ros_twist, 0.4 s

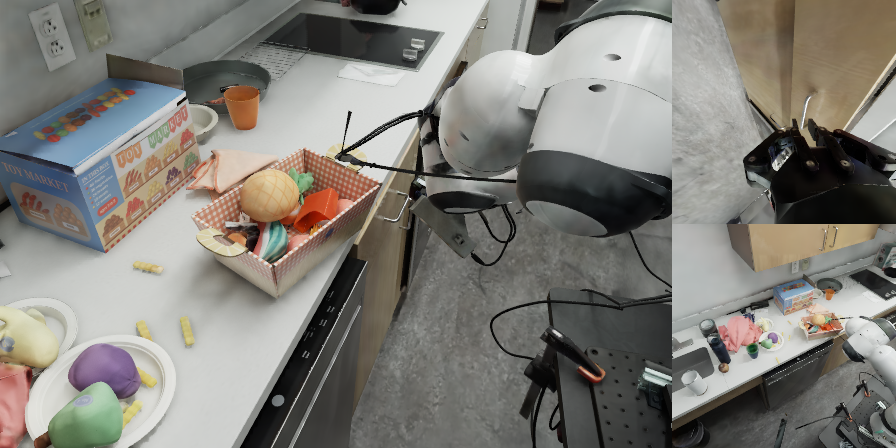R 455 -445 116, 47 -51 -72, 78 -14 61, 24. Camera 446 450 819, 16 -75 -65, -98 -21 0

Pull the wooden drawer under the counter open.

twist: {linear: {x: 0.034, y: -0.023, z: -0.024}, angular: {x: 0.00, y: 0.00, z: 0.00}}
gripper: {position: 0.025}
